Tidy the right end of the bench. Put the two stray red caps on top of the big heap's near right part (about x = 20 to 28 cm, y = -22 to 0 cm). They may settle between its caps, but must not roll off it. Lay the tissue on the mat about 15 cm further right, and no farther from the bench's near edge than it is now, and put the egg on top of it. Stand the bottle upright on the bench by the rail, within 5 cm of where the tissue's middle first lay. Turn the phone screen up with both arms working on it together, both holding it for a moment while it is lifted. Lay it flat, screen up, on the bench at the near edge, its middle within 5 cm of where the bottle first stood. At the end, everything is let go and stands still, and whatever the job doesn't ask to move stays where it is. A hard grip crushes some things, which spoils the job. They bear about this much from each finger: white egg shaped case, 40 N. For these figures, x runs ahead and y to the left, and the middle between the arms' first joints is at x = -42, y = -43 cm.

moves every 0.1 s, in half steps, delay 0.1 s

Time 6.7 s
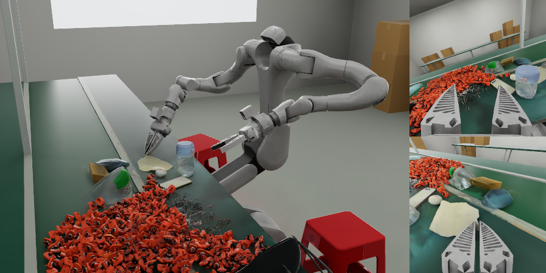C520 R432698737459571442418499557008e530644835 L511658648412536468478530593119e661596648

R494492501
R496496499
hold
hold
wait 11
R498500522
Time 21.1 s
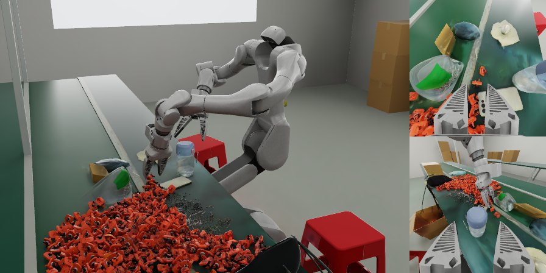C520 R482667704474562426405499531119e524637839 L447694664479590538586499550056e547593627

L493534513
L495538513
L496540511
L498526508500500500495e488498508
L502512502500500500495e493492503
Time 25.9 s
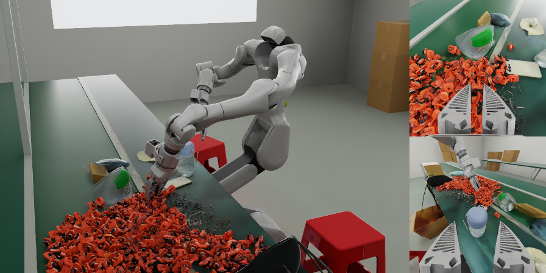C520 R482667704475562426405499531119e524638839 L451691614467588533568499573033e553587623

L500512500
L500500500
L500500500
hold
hold
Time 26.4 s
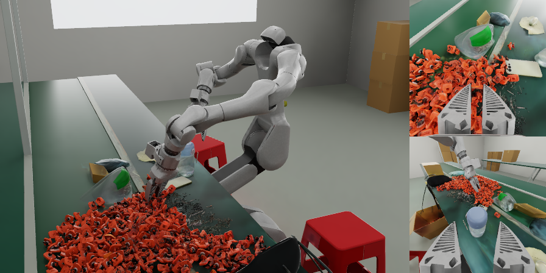C520 R482667704475562426405499531119e524638839 L452692615467588533569499573033e553587623

L500498498500500500520
L500496498500500500520
L498496498500500500514
hold
hold
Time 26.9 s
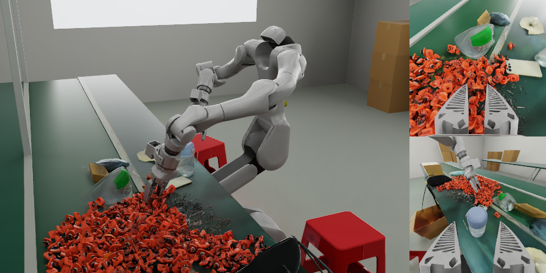C520 R482667704475562426405499531119e524638839 L452692614467588533568499573052e553587623

hold
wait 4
L504474503
L505448503
L504444521500492500500
L500452541500488500500
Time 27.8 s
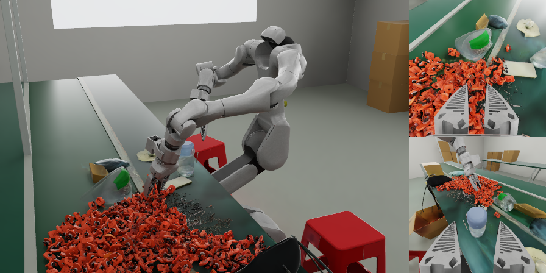C520 R482667704475562426405499531119e524638839 L452684617466588532568499573052e556585621

L499472565500484498500
L497484577500480498500
L498494600501478496500
L502500611499476494500
L505502615499476494500
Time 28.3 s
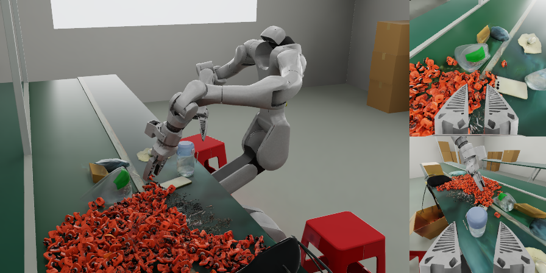C520 R482667704475562426405499531119e524638839 L448678638461588526554500584052e561584619

L507506616499478494500
L511512596499484494500
L514520582500488492500
L512518570501488494500e473498511
L499504553498488498500
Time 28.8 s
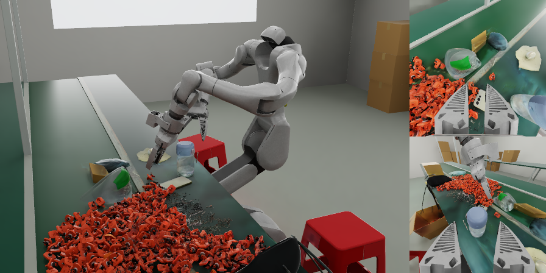C520 R482667704475562426405499531119e524638839 L449679661461590520540498591052e556592622

L490504547498486500500
L496516558498488498500
L502546562498486498500
L501564566500482498500e475526521
L503562556501484496500e478510516
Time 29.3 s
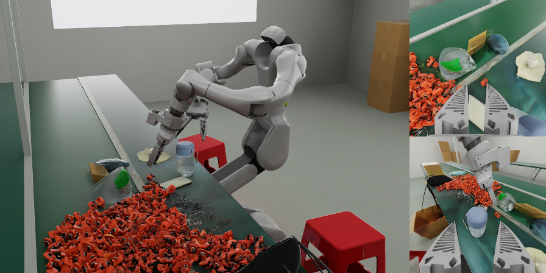C520 R482667704475562426405499531119e524638839 L448687674459590512527499596052e550596626

L493536533500488500500
L492514519502494502500
L502510511
L503504505e498494500
hold
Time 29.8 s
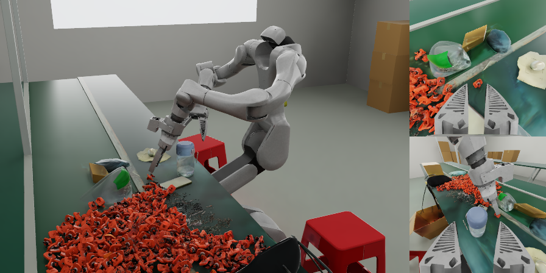C520 R482667704475562426405499531119e524638839 L447692679459590510522499597052e548598628

L500496500
L502496502
hold
hold
hold
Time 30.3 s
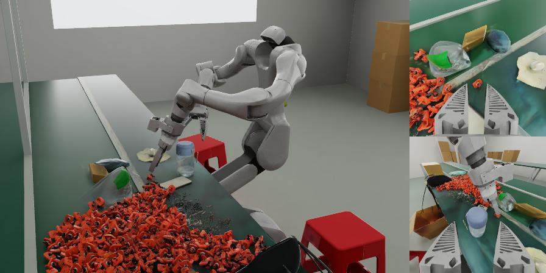C520 R482667704475562426405499531119e524638839 L447691679458590511522499598052e547597628

hold
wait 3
L496518501
L493534503498500500500
L493544505
L490540508e483500513
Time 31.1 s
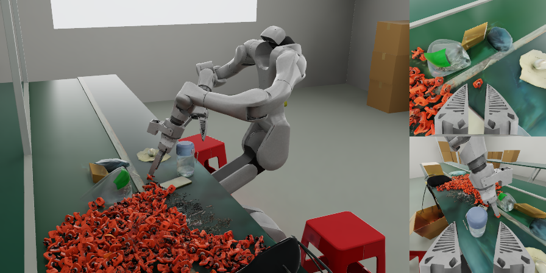C520 R482667704475562426405499531119e524638839 L446696679458590510522500597052e546598629

L489538506e483496513
L476524499
L484512501500500502495
L493504503500500500495
L498500500500500500492
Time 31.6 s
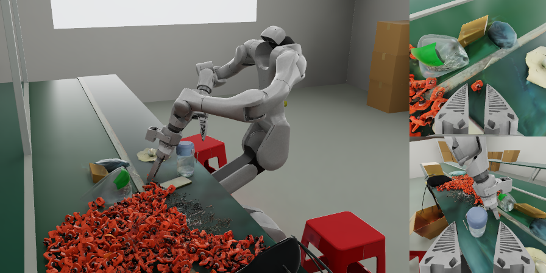C520 R482667704475562426405499531119e524638839 L444702680459591510522499597047e544599631

L498500500500500500492
L498500500500500500492
L498500500500500500492
L500500500500500500492
L500500500500500500492
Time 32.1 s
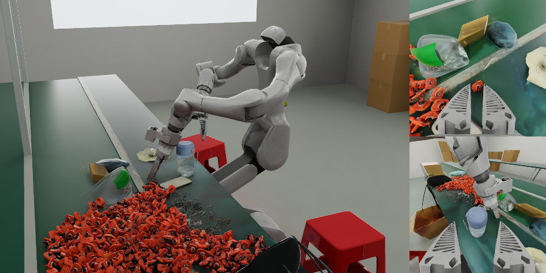C520 R482667704475562426405499531119e524638839 L443702680459591510522499598030e544599631

L500500500500500500492
L500500500500500500492
L500500500500500500492
L500500500500500500495
L500500500500500500506
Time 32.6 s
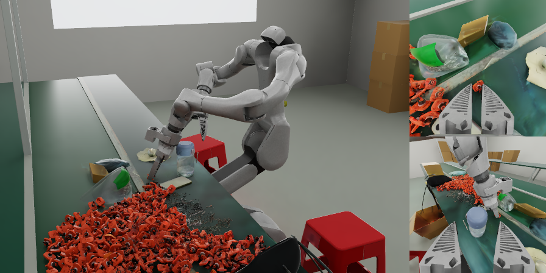C520 R482667704475562426405499531119e524638839 L443702680459591510522499598027e544599631

hold
hold
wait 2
L500472498
L500444498
L498412479
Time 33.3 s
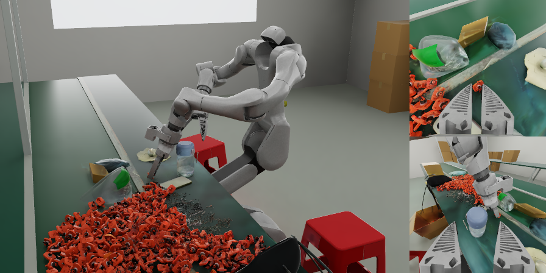C520 R482667704475562426405499531119e524638839 L443697680459591510522499598027e545597630

L500396461
L495426415499502504500
L494466380499504506500
L504500362500504502500e548462467
L505504364500502502500e542458474
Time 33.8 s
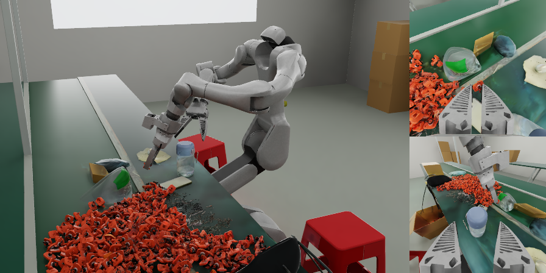C520 R482667704475562426405499531119e524638839 L443685660458590512526499597027e551588624

L491494362501500506500
L489492365501500506500
L494500380501500504500
L492502398
L493514425
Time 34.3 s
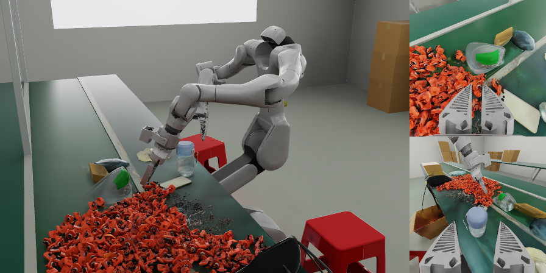C520 R482667704475562426405499531119e524638839 L443686629456589513527500596027e557582620

L493522445
L495514473
L495504493
hold
hold
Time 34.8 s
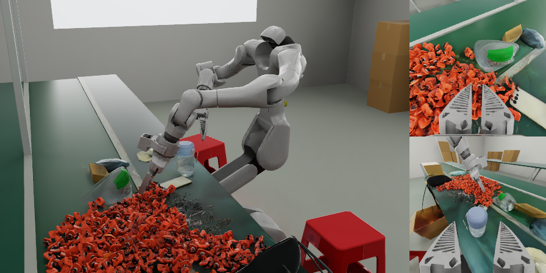C520 R482667704475562426405499531119e524638839 L442689622455588513527500596027e557582621

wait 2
L500504500
L500508500
L500512500
L502514500
L502514502
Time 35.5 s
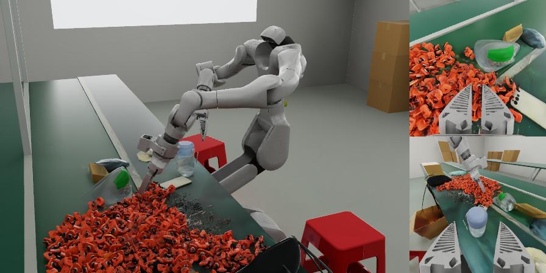C520 R482667704475562426405499531119e524638839 L441690623455588513527500596027e556582621

L502514500
L500512500
L500512498
L500514498
L502516498
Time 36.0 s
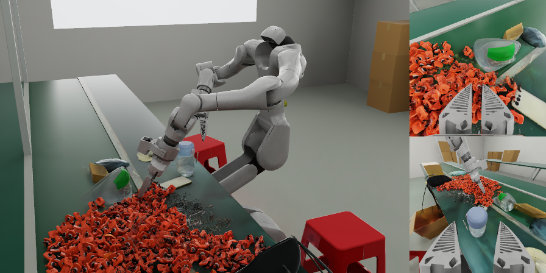C520 R482667704475562426405499531119e524638839 L441692623454588513527500596027e556583621

L504516499
L500500500
L500500500500500500500
hold
hold
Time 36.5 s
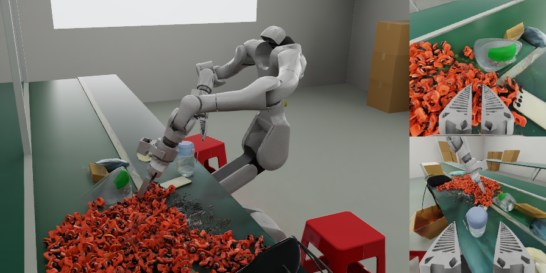C520 R482667704475562426405499531119e524638839 L440693623454588513527500596027e555584621

L502500500500500500520
L502498500500500500520
L506482499500500500514
L509466498
L515448495
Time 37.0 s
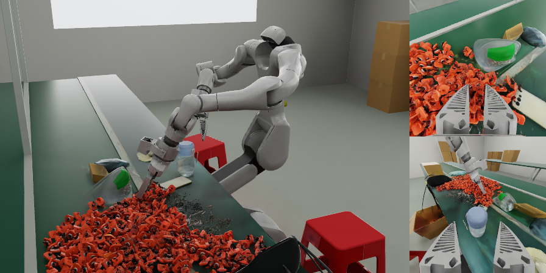C520 R482667704475562426405499531119e524638839 L441690623454588513527500596045e557583620

L522438492
L516458493
L505482495
hold
hold
